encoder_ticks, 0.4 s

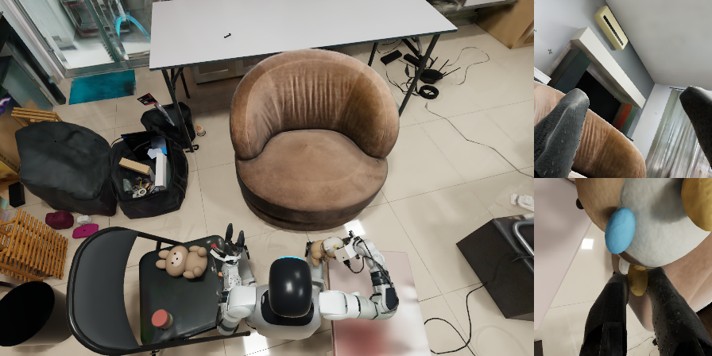R joints -5 -70 -5 -10 -22 -23 70, 276 -255 532, 44 15 -88, 73 51 45, 10. L joints 13 17 -2 -15 -70 -30 -41, 257 193 655, 69 -15 71, -59 -68 43, 61. Camera -171 46 1637, 56 3 -82, 5 -100 -1
1988,1249,1990,1932,1797,1783,2845,10,2199,2245,2022,1874,1256,1708,1576,61

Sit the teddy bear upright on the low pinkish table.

1987,1206,2039,1986,1620,1731,2810,0,2204,2253,2031,1871,1255,1710,1576,61
